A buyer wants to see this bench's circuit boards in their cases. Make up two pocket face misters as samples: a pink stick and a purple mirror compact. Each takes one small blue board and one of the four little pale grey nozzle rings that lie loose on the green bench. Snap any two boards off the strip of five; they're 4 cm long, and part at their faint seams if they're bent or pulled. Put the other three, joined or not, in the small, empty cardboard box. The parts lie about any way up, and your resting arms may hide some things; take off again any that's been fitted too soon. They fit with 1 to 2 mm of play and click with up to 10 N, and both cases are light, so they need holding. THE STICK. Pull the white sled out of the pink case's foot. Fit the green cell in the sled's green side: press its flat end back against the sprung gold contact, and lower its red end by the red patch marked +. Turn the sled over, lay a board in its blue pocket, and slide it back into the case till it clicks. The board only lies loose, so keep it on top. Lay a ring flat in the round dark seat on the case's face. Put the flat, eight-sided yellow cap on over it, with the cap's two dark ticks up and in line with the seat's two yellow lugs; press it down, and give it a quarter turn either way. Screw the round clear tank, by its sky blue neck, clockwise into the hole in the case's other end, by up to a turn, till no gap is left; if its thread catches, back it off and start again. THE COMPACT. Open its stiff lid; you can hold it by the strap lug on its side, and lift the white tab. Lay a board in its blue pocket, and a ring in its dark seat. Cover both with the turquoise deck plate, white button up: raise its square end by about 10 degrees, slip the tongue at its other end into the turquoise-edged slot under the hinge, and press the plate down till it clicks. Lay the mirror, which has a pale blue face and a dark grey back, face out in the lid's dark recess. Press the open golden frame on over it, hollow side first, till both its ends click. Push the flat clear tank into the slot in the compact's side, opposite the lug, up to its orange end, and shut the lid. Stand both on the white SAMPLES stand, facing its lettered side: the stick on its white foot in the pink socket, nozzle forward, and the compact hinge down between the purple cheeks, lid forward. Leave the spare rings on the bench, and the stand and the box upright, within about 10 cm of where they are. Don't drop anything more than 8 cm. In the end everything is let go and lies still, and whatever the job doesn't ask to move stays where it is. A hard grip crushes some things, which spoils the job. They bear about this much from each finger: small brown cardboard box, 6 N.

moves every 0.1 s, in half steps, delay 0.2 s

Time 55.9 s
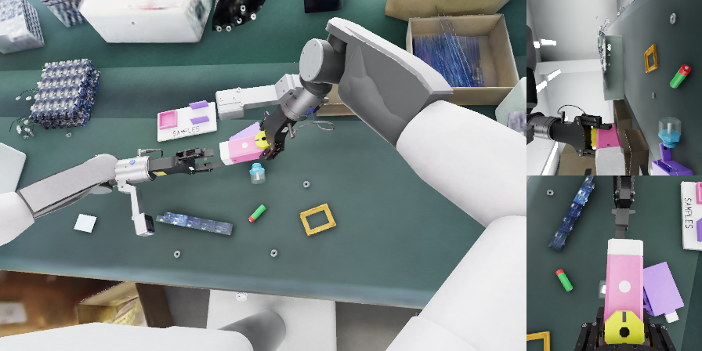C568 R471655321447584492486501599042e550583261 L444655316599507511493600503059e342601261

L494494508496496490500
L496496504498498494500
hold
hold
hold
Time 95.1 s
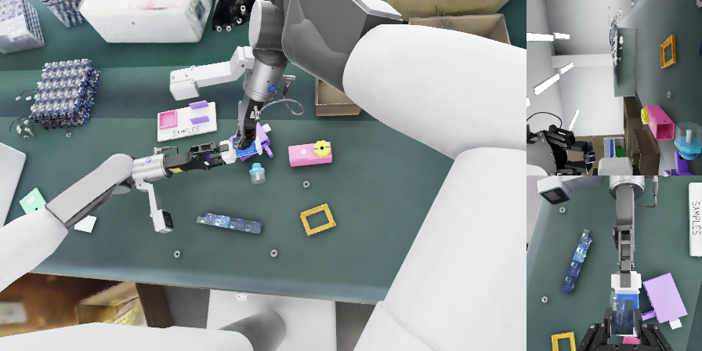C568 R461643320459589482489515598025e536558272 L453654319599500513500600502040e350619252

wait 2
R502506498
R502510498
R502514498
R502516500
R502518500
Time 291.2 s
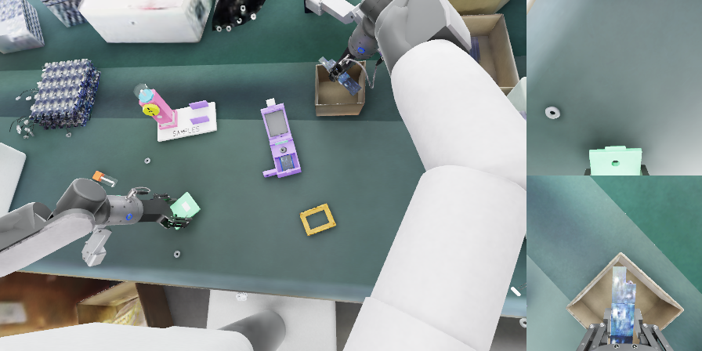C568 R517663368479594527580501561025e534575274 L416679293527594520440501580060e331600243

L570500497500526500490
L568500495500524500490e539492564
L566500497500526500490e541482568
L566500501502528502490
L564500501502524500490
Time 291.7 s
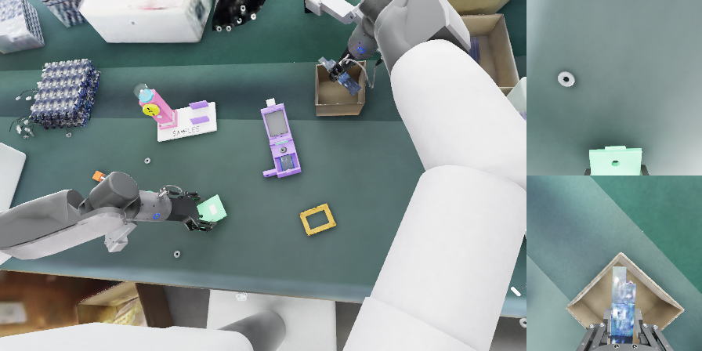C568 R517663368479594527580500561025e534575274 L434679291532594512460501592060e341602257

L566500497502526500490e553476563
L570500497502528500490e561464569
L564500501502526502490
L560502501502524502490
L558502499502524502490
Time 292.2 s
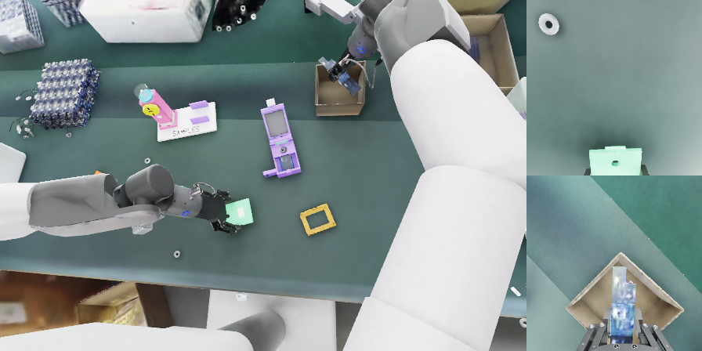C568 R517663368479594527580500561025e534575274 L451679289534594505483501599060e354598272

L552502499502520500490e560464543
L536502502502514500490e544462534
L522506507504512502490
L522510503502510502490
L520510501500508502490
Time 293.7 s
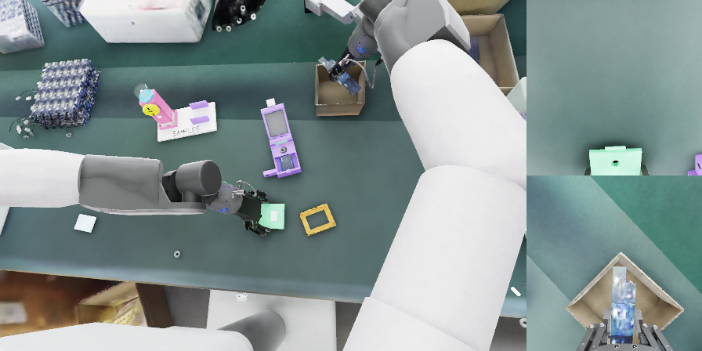C568 R517663368479594527580500561025e534575274 L469684287534594497507500600060e375589285

L498502504
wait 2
R500502500
R500506500
R500510500
R498512500
R498512500
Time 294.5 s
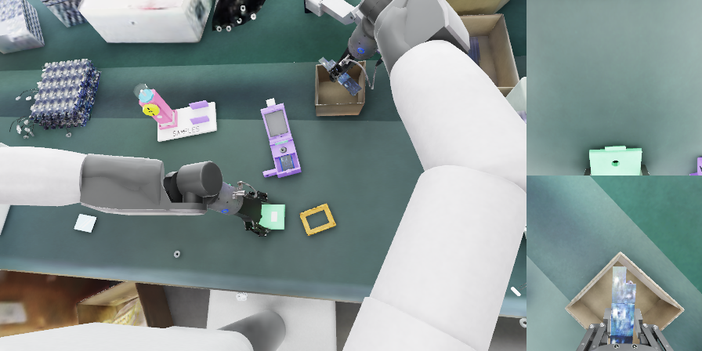C568 R517663368479594527580500560025e534576274 L469684288534594498507500600060e376588286

R498508500
R498508500
R498510500
R498512500
R498510500
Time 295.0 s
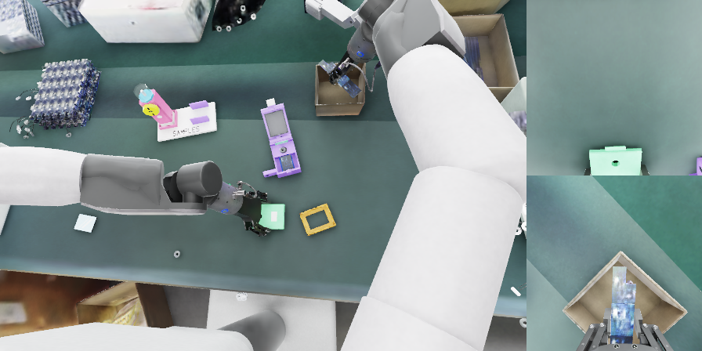C568 R517666368479594527580500561025e533577274 L469684288534594498507500600060e376588286

R498510500
R498510500
R498512500
R498508500
R498510500
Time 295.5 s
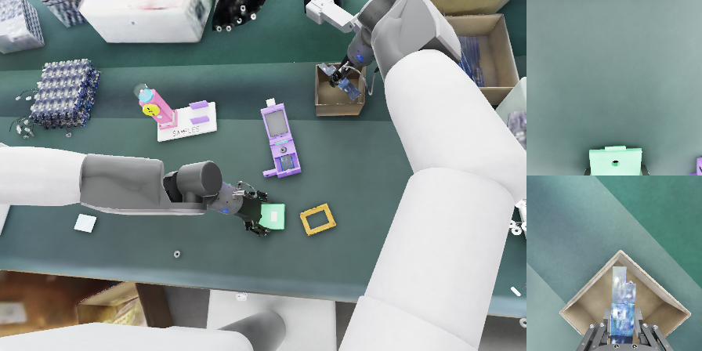C568 R517668368480594527580500560025e532579275 L469684288534594498507500600060e376588286

R496510500
R496514498
R498510498
R498508500
R498510502
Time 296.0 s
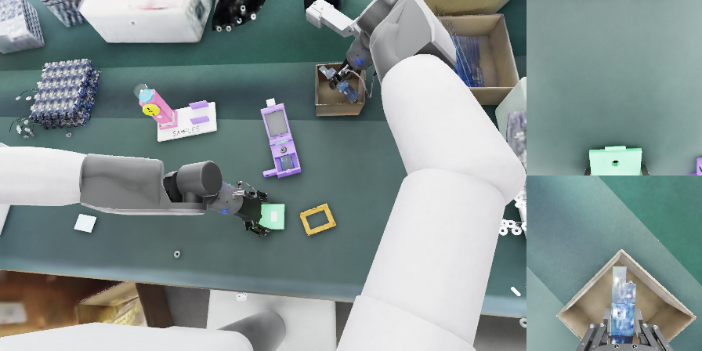C568 R517671368479594527580500561025e531580275 L469684288534594498507500600060e376588286

R498512500
R496510498
R498510500
R498510500
R498512498
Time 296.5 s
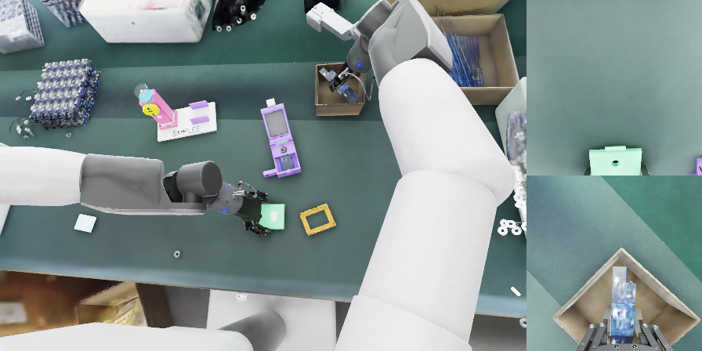C568 R517673368479594527580500560025e530582275 L469684288534594498507500600060e376588286

R498510500
R498510500
R498512498
R498514498
R498510500
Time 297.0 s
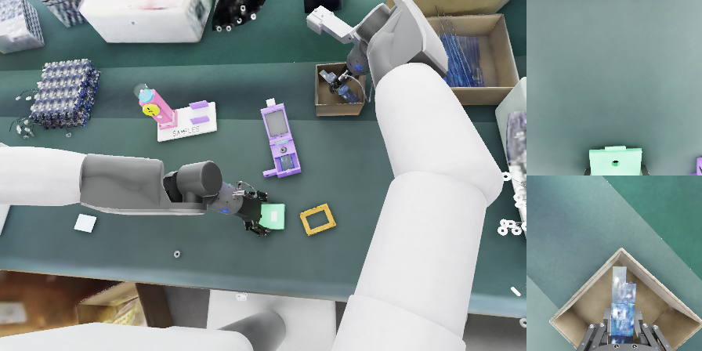C568 R517675368479594527580500560025e529584275 L469684288534594498507500600060e376588286

R496510500
R496512498
R498514498
R498510498
R498508498
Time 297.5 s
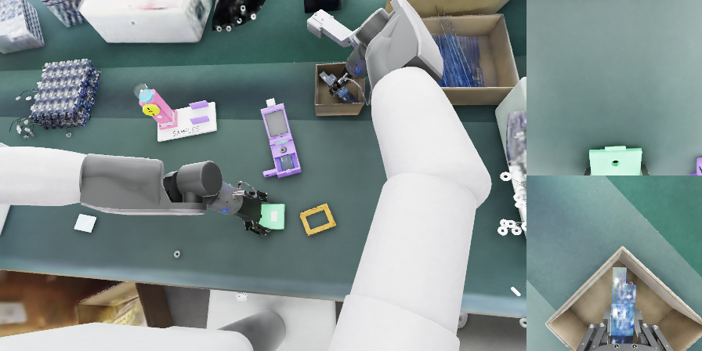C568 R517678369479594527580500560025e527586276 L469684288534594498507500600060e376588286

R500500500
hold
hold
hold
hold
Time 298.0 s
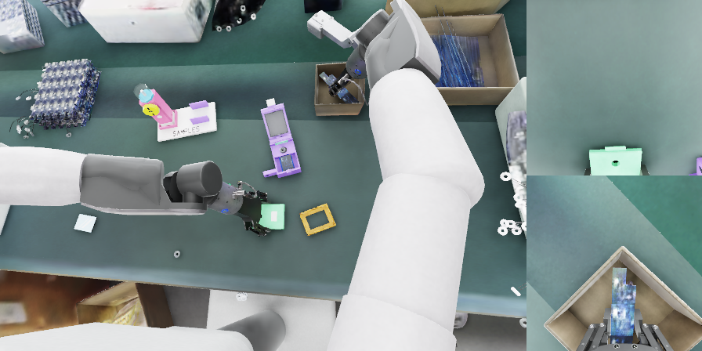C568 R517678369479594527580500560025e526586276 L469684288534594498507500600060e376588286

R500500500500500500514
R500500500500500500512
R500500500500500500509
hold
hold
hold
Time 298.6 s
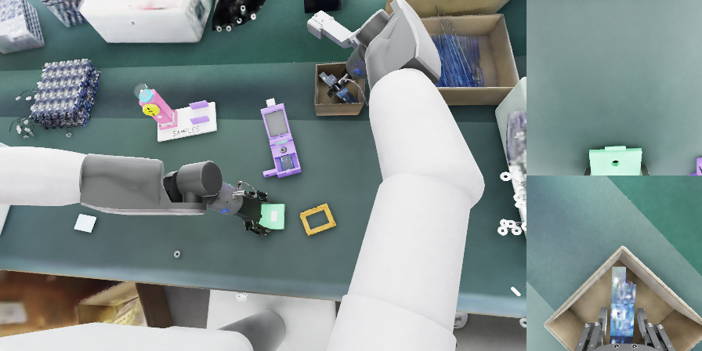C568 R517678369479594527580500561036e527586276 L469684288534594498507500600060e376588286

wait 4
R500490500 L500500500500502500514
R500480500 L500500500500502500512
R500452500 L500498500498500500510
R500430496 L500496498
R497422486 L496486500
R497426472 L494478500
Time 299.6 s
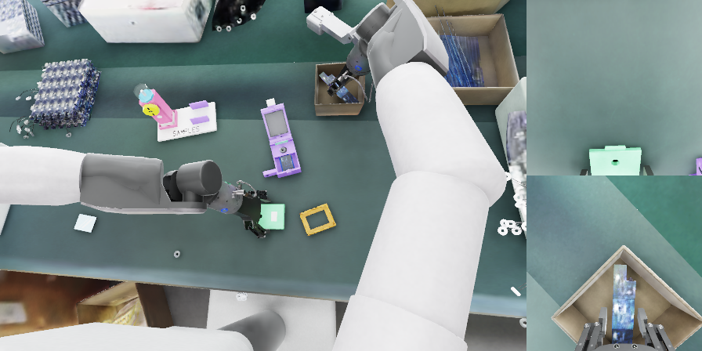C568 R517673368480594526580500560036e531582275 L468684288534594497507500600070e375588286

R497440470 L494478500
R498452458 L486478501500494500500
R497462442502496502500 L476478503500488500500
R497468438502494502500e563492445 L476478503498488500500e474478497
R503482436502490502500e557502445 L472486503496484500500e472480495
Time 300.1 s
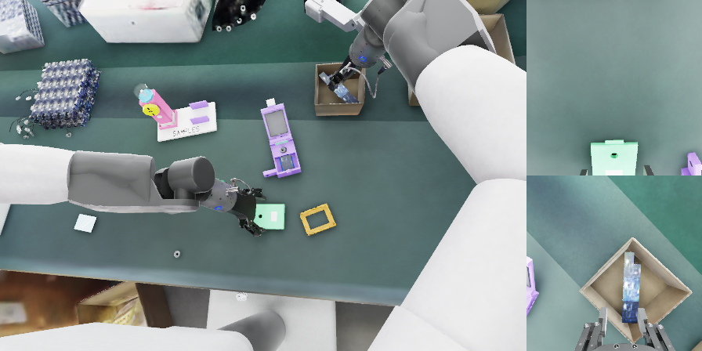C568 R517658358479594527579500561036e546571265 L465679289534594499503500600070e371586285

R503498430502484506500 L465490512500480500500
R508506424500482504500 L460494510498478500500
R512506427502480504500 L464496506496478500500
R513506429504478504500 L462498508496476500500
R514510425502478504500 L462498506496476500500e465492486
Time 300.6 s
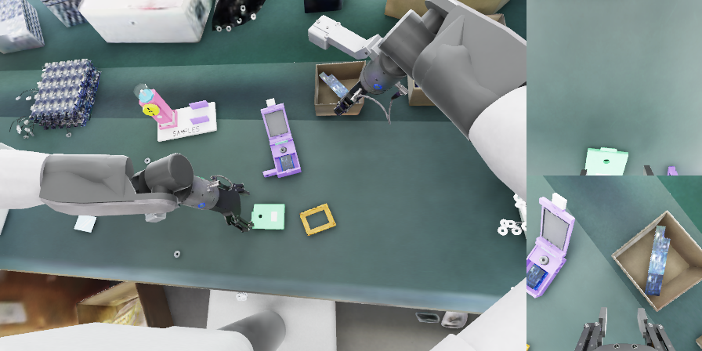C568 R518657341473593526569500572036e559570252 L457677292533594504484502599070e363584282

R508506452502486504500 L476498501498484500500e482484493
R510506453502488502500e522510457 L474498507500484500500
R509508439502480502500 L466498508498478500500
R508512428500480506500 L460498510496474500500
R509510439502484504500 L454498510496470498500
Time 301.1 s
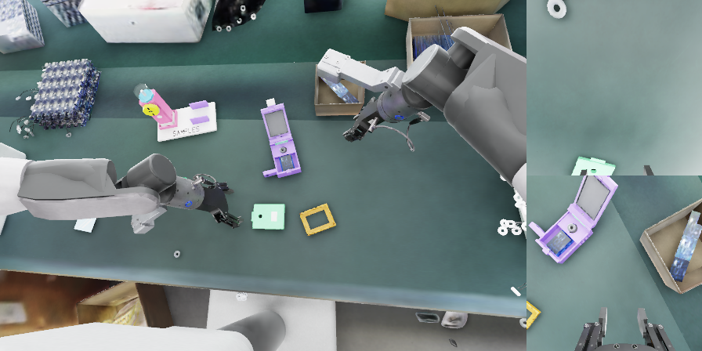C568 R521659326467592523556500583036e566570240 L448677294531595509465503594070e355584278

R510508451502488502500 L447498515496464498500
R503502474500494502500 L441498513496462500500e458490470
R502500492 L443496515496462500500e460490470
L441496515496462500500
L441496517496460500500
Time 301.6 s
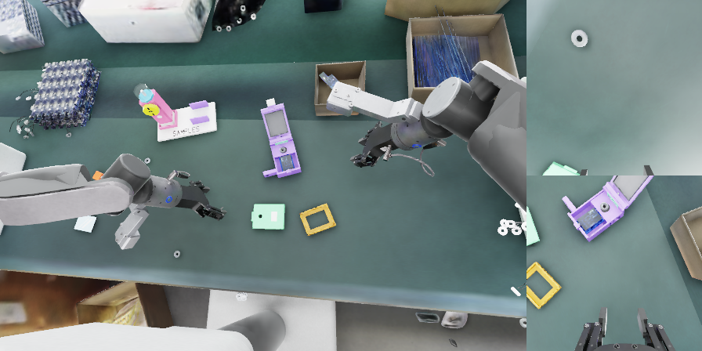C568 R522661316463591520549500587036e570571232 L436676297528595514440506580070e346584272

L443498515496462500500
L443498517498462500500
L443498515498462500500
L443496515496460500500
L443496517496460500500
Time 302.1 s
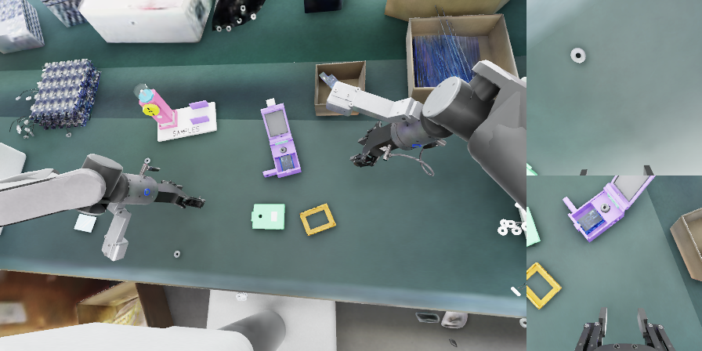C568 R522661316463591520549500587036e570571232 L420676302521596520416507554070e337582263

L443496519498462500500
L441498517498462500500
L441498517496462500500
L441498517496460500500
L439498521498460500500
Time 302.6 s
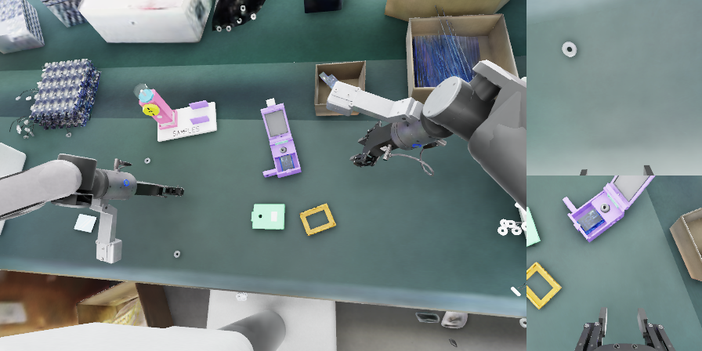C568 R522661316463591520549500587036e570571232 L404675306511597523402507518070e331580256

L439498519498460500500
L439498519498460500500
L441496519498462500500
L439496519498462500500
L439496521498460500500
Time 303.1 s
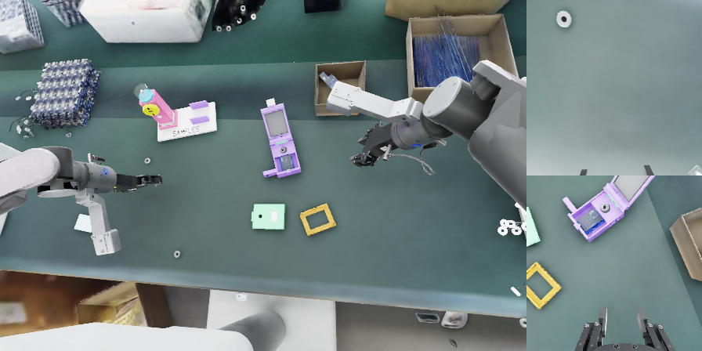C568 R522661316463591520549500587036e570571232 L390675310503597523401506485070e328579251

L439498521498460502500
L441498521498460502500
L441496521498460500500
L439496521498462500500
L437496523498460500500
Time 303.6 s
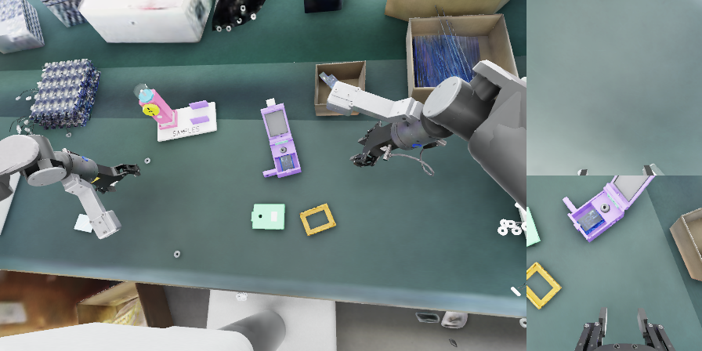C568 R522661316463591520549500587036e570571232 L374674314494598519413504451070e326578247

L439496523498460500500
L439494523498460502500
L443494521498464502500
L455496520500470500500
L463496518500476500500
